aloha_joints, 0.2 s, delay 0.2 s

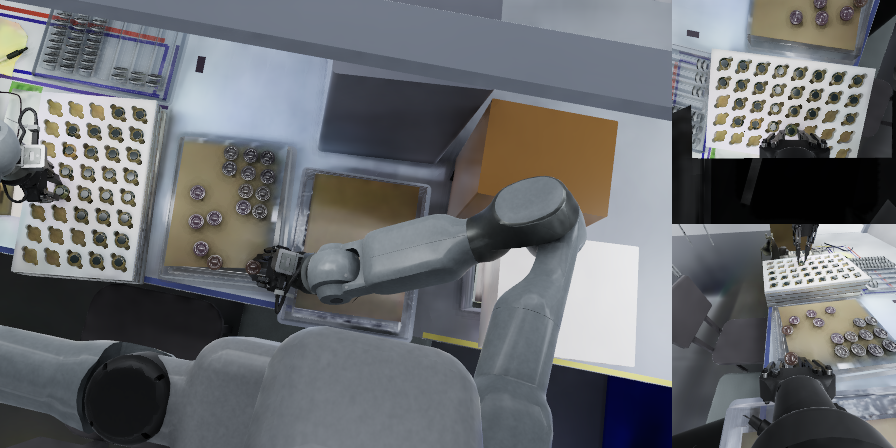R joints 12 77 -96 108 78 -21 19, 220 193 46, 0 58 -81, 100 0 0, 33. L joints 147 1 -85 -79 -5 3 57, 297 627 83, 0 0 -100, -97 -26 0, 31. Camera 114 -4 1320, 18 4 -98, 19 -98 0
[2.568, 0.015, -1.483, -1.385, -0.090, 0.052, 1.000, 0.35, 0.214, 1.350, -1.682, 1.884, 1.353, -0.374, 0.336, 0.37]

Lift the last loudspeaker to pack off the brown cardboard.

[2.568, 0.015, -1.483, -1.384, -0.094, 0.057, 0.999, 0.52, 0.212, 1.347, -1.682, 1.884, 1.347, -0.372, 0.334, 0.00]
